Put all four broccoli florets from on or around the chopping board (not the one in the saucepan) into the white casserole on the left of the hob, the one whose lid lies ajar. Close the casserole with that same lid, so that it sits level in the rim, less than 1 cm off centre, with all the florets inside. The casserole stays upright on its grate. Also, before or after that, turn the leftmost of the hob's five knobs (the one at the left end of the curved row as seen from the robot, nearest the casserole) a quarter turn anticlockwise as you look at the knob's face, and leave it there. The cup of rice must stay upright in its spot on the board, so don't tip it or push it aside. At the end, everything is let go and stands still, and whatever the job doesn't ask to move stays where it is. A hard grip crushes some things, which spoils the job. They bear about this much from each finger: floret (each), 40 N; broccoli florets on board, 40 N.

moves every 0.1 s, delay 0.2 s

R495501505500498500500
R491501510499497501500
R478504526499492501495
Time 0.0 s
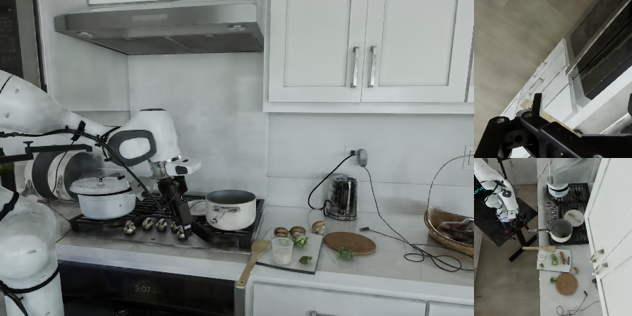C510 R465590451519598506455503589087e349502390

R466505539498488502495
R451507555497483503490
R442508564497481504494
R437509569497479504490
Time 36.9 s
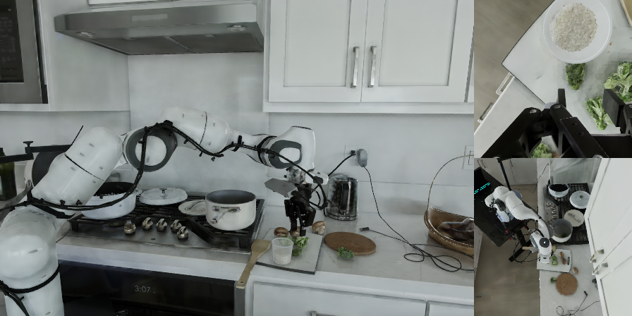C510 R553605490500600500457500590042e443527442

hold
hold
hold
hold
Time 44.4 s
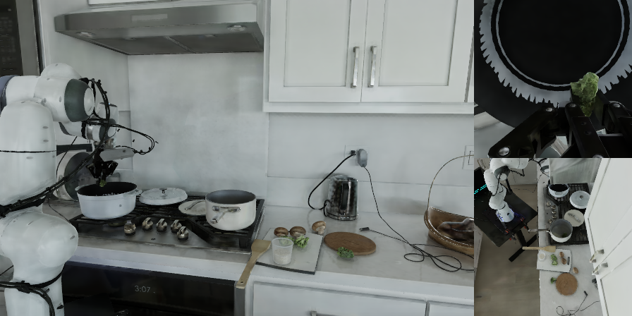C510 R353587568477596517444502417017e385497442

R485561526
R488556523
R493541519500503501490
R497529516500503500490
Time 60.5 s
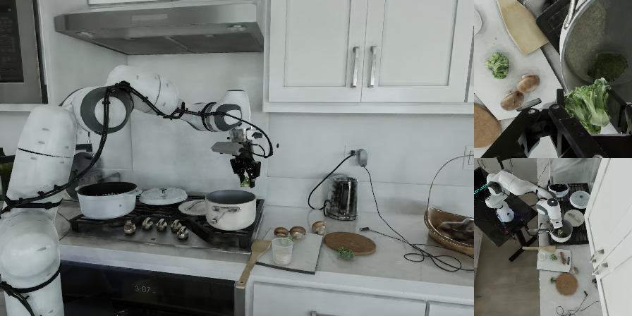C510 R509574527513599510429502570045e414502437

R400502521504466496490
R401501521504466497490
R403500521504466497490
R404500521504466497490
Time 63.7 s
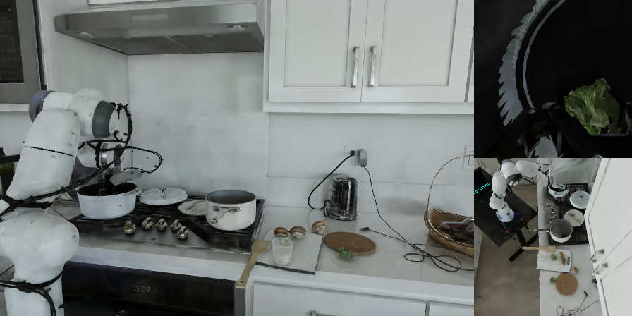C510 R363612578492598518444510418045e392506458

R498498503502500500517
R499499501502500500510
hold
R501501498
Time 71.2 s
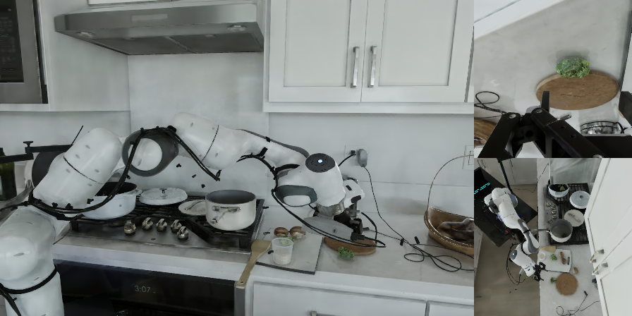C510 R587604480537579549420500560072e448527431

R498499499
R498499499
R498499500
R498499500
R500505503
R503510506
R510523513
R517536519
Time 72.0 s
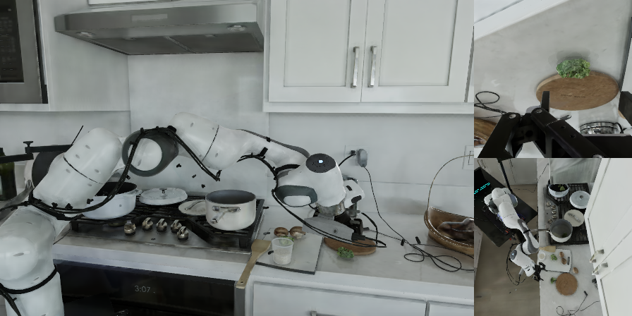C510 R586604480536579550419500559072e449528431

R523543523
R527546525
R529543524
R530540524500503498500
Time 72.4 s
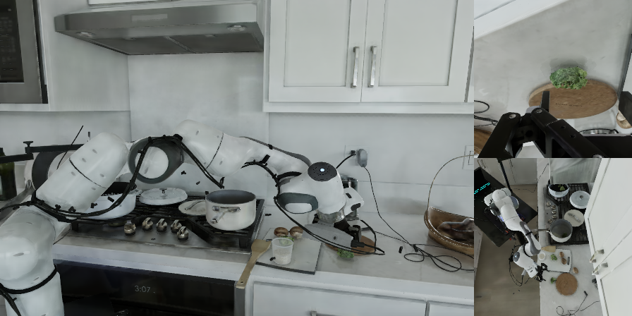C510 R587612484534579550418499557072e451533433

R527531520500504498500
R524524517500504498500
R519514511499504498500
R515507507499504498500
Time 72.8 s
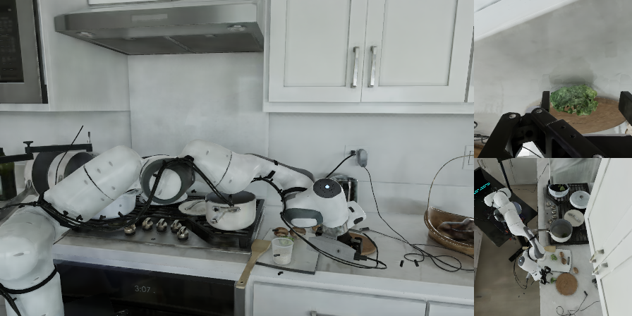C510 R592624491533579552418498557072e457546435

R512502504498503499500
R509501503498503499500
R507502502498503499460
R506504501498503500460
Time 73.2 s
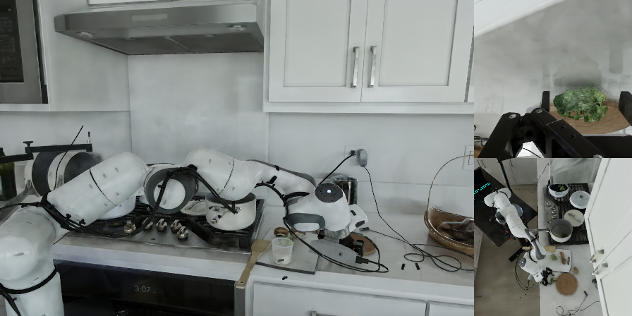C510 R594625492535578552418498557072e458550436

R505504501498503500460
R504504501498502500460
R503502500499501499460
R502501499499501499460
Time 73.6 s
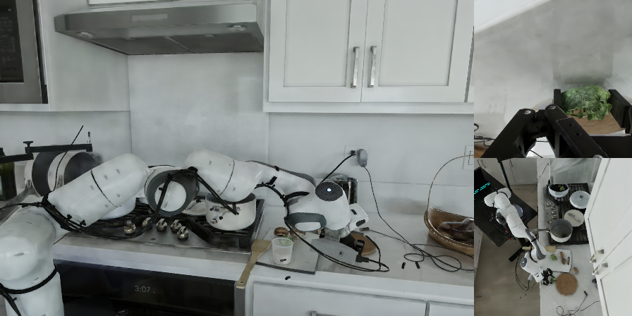C510 R595625493535579550419499559042e458552436

R501501498499501499460
R500500498499501500460
hold
hold
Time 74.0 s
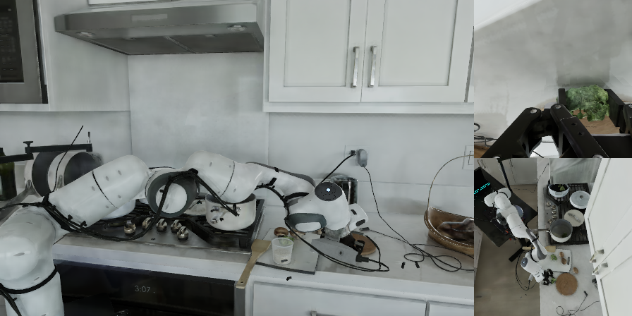C510 R596625493536579550419500559042e458553437

hold
hold
hold
hold
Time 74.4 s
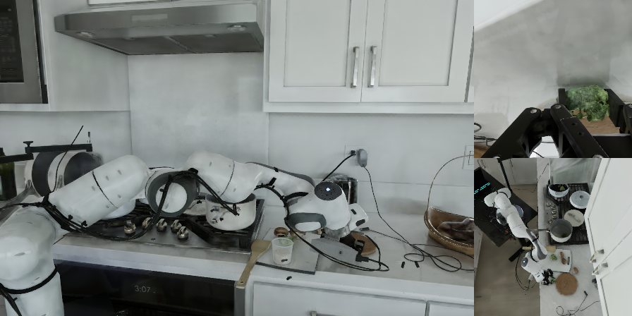C510 R596625493536579549420500560042e458553437

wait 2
R496495496
R493489493
R486473483
R478459475
R469447472
R461442472501496501490
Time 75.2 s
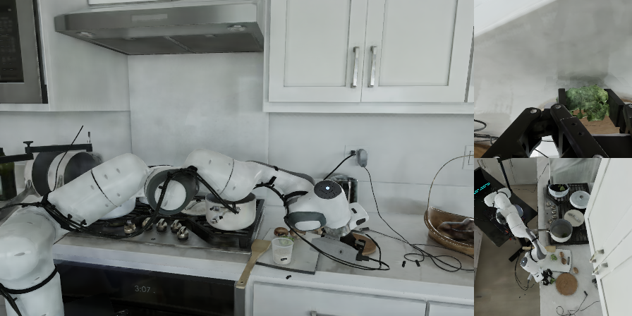C510 R596622490538579548421501561042e457547436

R449443485499492501490
R439447498498488502490
R425447512496484504490
R416444521495482504490
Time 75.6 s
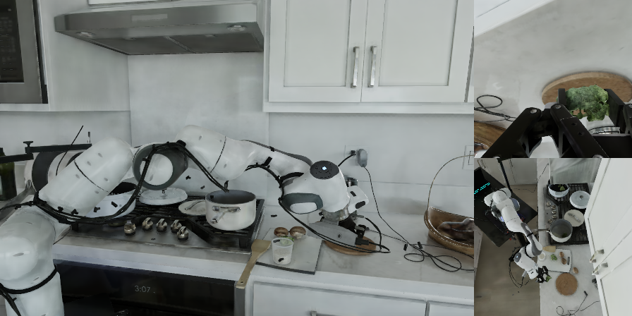C510 R591607483538579548420502561042e451534433

R408443526494481504490
R404444526494480504490
R399451525493480504490
R397459524493481504490
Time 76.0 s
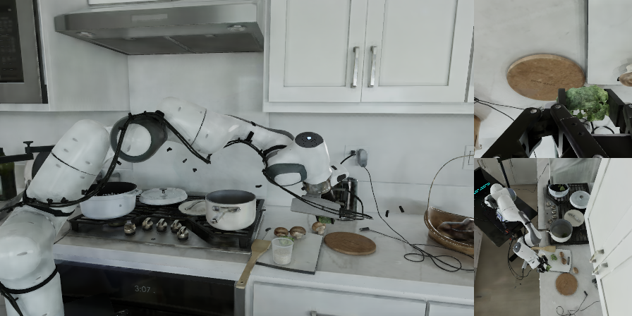C510 R570589491528583548412503547042e437516431

R395469525493481504490
R394476527494481504490
R393485528494481504490
R393490528494482504490
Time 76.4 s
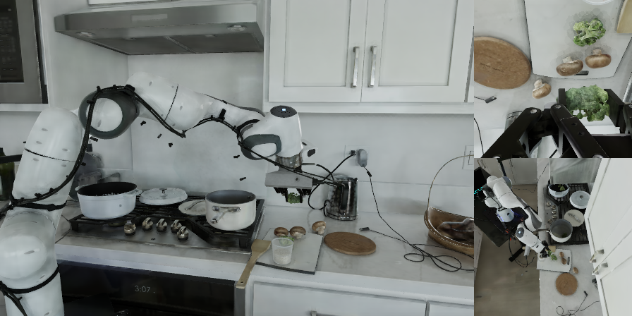C510 R544577500517587546405504530041e422503429

R394495528493482503490
R395497527493483503490
R396497527493483503490
R397497526494483503490
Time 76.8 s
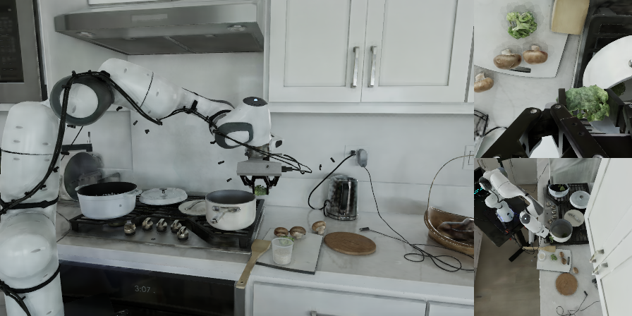C510 R516575510507591542401502512041e408497425

R399497525494483503490
R400497524493483503490
R401497524493483503490
R402497525493484502490
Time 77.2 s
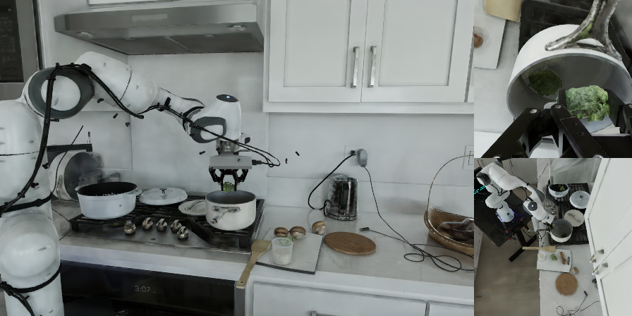C510 R488576521498593536400500495041e397494422

R404497525493484502490
R405497525493484502490
R406497525493483502490
R407497525493483502490
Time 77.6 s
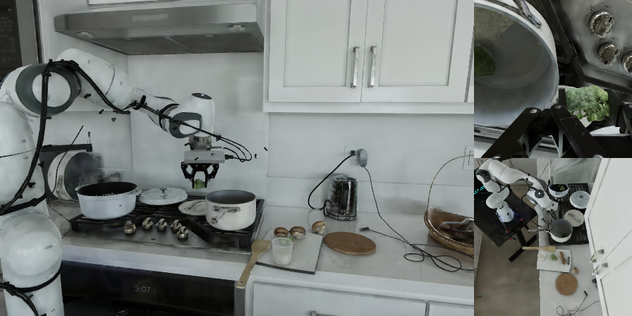C510 R463575529492595530402497481041e390492421

R408497525493484502490
R409497525493484502490
R410496526492484503490
R411495528492483503490
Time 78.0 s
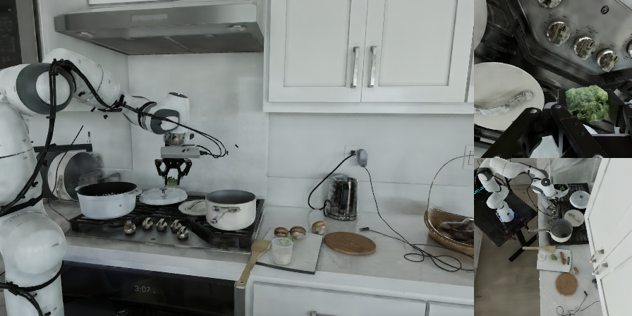C510 R435576539486597522406494466041e386492421

R413494532492483503490
R413495535492483503490
R413497537492483504490
R413497539492483504490
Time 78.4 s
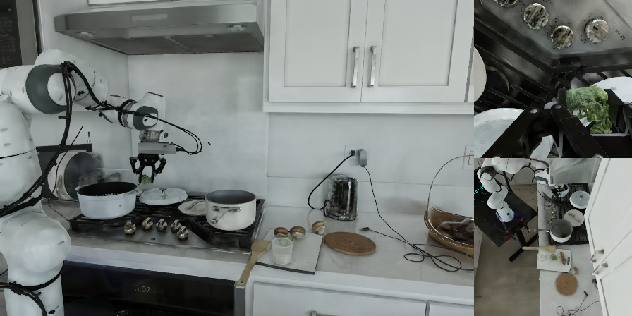C510 R404575547482598511414490450041e385493425

R419501536492484505490
R424504534492484505490
R439511528493486504490
R450517523494489504490
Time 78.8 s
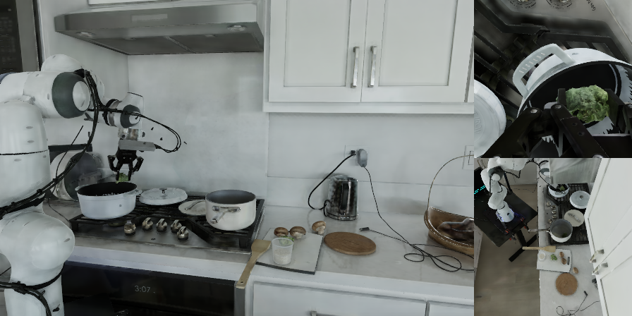C510 R381576555480598503422485439041e386495434

R458529517495493504490
R462539512497495503490
R468550508498497503490
R472557505
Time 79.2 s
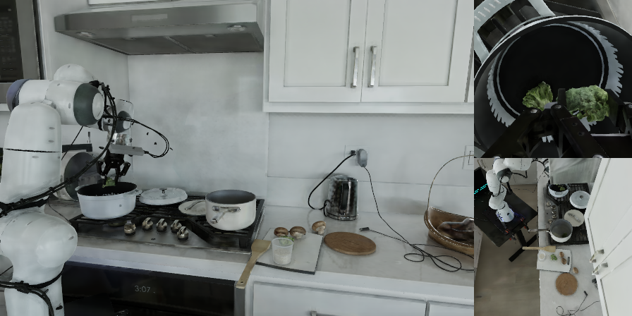C510 R366584560478597495428481433041e389499444

R477556501
R481552499
R485537499
R488524499
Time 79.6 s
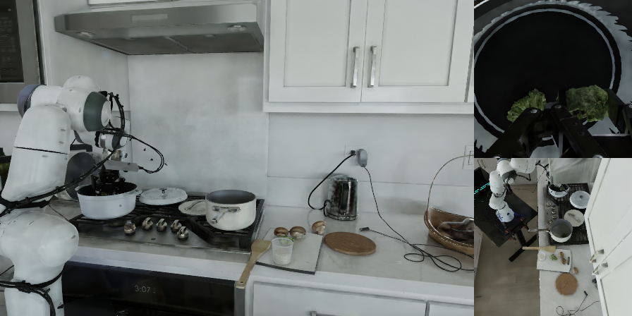C510 R359601561477597493430478432041e390502451

R491510500
R494501500
R495497501
R495496501
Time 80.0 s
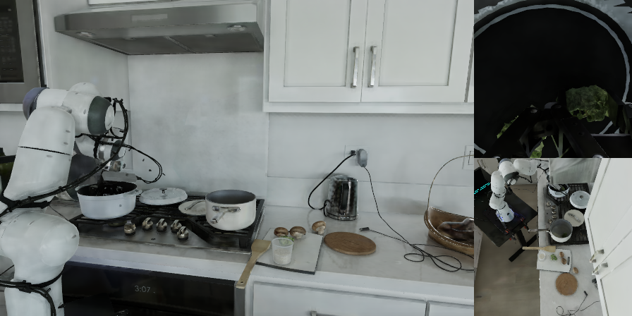C510 R357610561476597493430478432041e391504454

R495496500502499500517
R495496500502499500517
R496497499501500500517
R498498498500500500511
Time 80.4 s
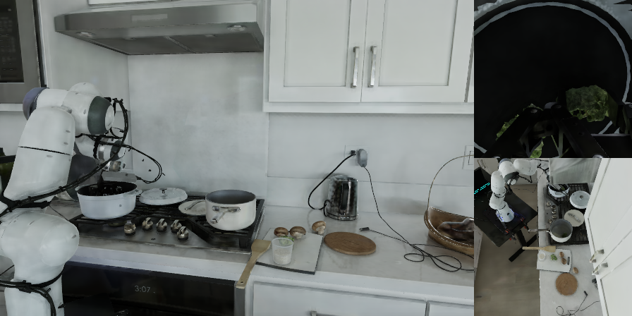C510 R356610561476597493430478432044e391504454

R501498498
R502498498
R502499498
R502499498
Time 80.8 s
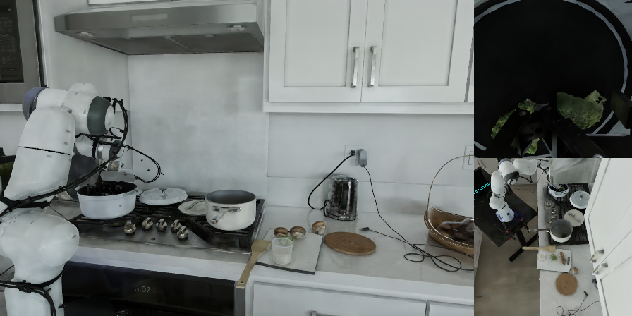C510 R355609562476597494430478432058e390504454

hold
hold
hold
hold
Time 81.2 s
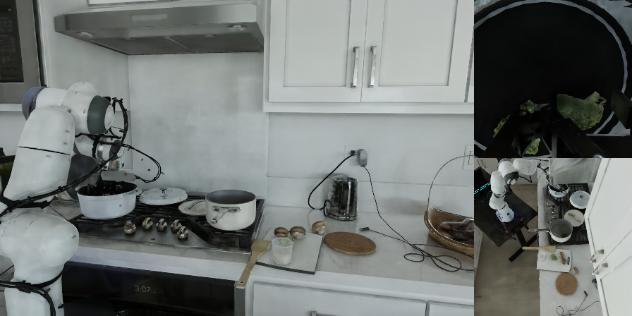C510 R356609561476597494430479432058e390503453

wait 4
R501494500
R503487501
R507468502
R511450503
R519432503
R524421503
R534427498500503502500
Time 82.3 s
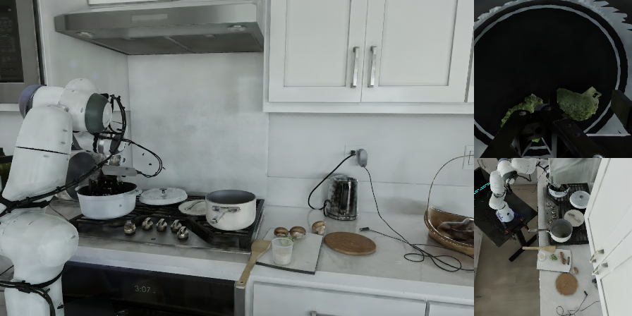C510 R358602561478597494430480432058e390502451

R540438495499507502500
R554458488499513502500
R565473483498519502500
R575486477497523502500
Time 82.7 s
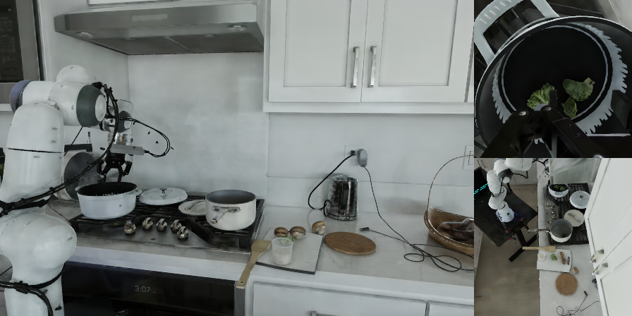C510 R370581560480598496425482436058e390499444

R580494472497525502500
R581498469497526501505
R580498468497526501505
R578498469498526501500
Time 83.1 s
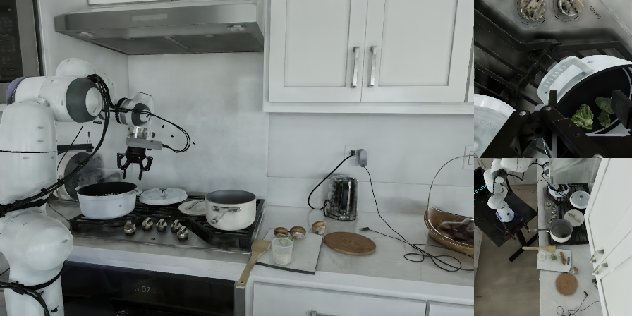C510 R400576554482598498411483458060e391496437

R577497470498526501500
R578497471498527500500
R579497472498527500500
R580498472498526499500
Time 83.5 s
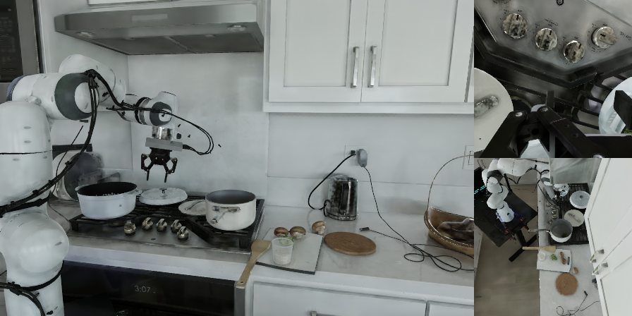C510 R424576545483599500403484480063e393495433

R583498473498526499500
R585497475498525498505
R587497479498525498505
R588498482497526498505
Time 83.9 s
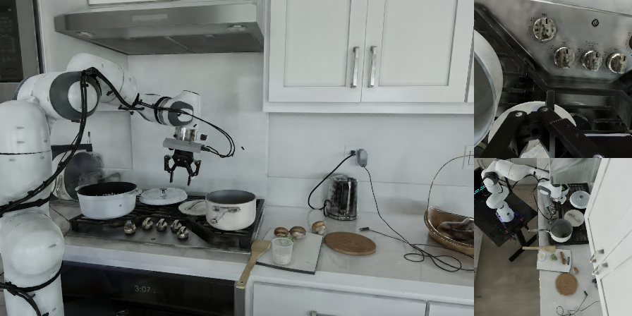C510 R453575533486599503402486511065e398495431

R590500484497526498500
R591501485497526499500
R592502485497525499500
R593503484497525499500
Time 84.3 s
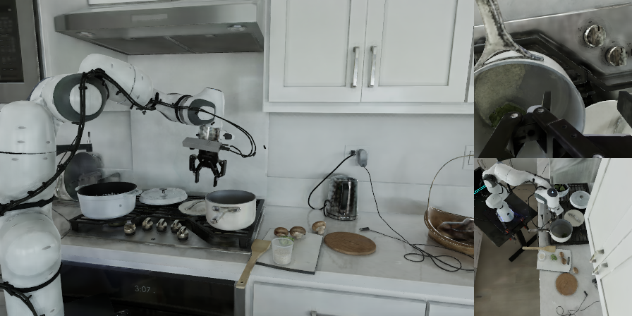C510 R476574525490599505407489535069e403497431

R594504484496526499500
R590511485496526499500
R588518487496525499500
R583530489496525499505
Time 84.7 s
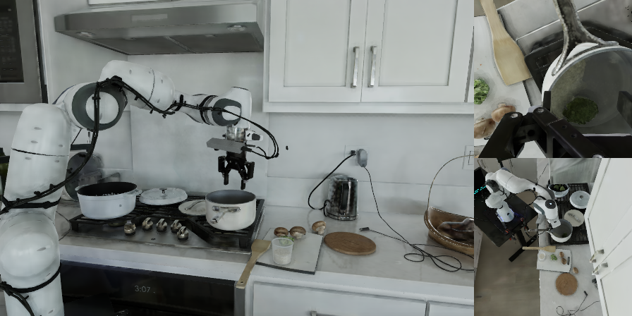C510 R503574516495600505419493559069e414502435

R580539490496525499505
R573549492496524499500
R568554494497523499500
R558552497497519498500
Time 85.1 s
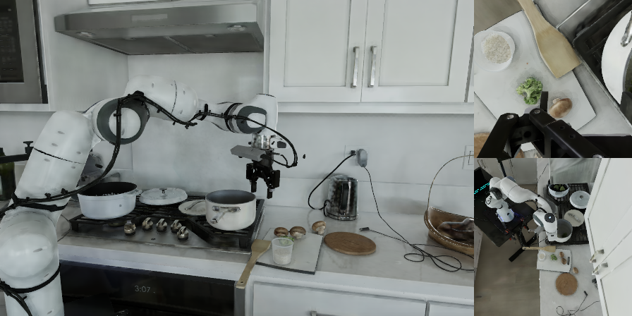C510 R526581509497600503438496578075e427511440

R551546501498516497500
R539534505498512497500
R529524507499508497500
R519513509499504498500
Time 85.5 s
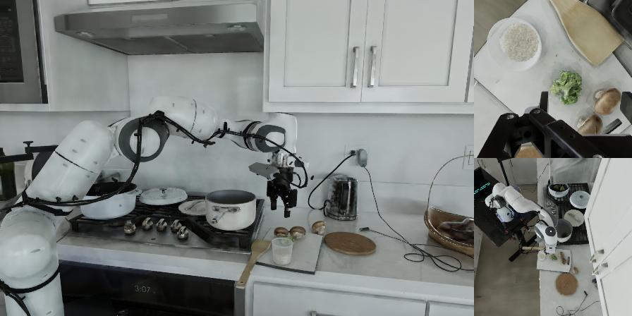C510 R541596504497600501455498589075e438521444

R513507510500502498500
R509504509
R506503508
R505504507
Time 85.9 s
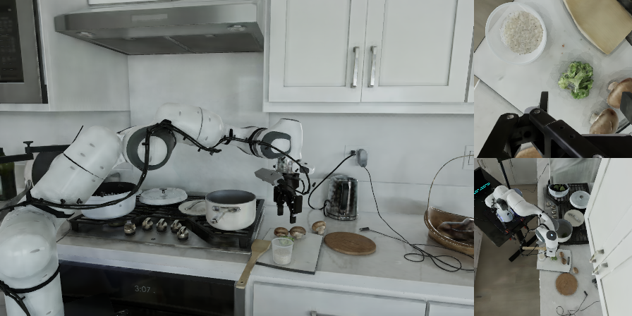C510 R546600504499600500460499592075e441526445

R505505507
R504506506
R503505505
R501503504
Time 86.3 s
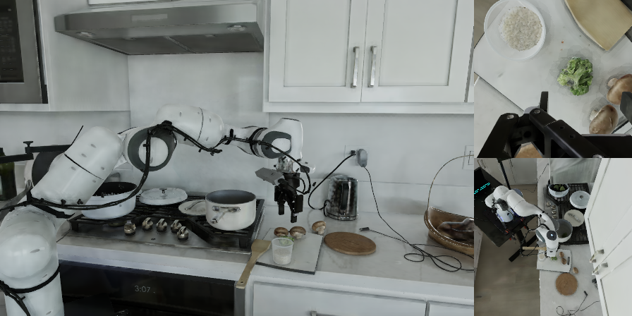C510 R547600505499600501460499592075e442527446

R500500503
R498498501
R498497499
R497498498
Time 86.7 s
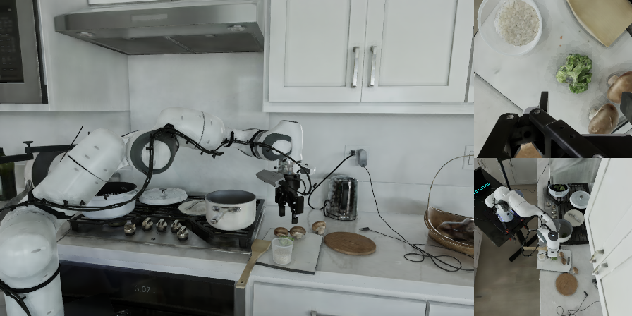C510 R548601507500600500460500592075e442529447

R497499498
R497499499
R497499500
R497499500
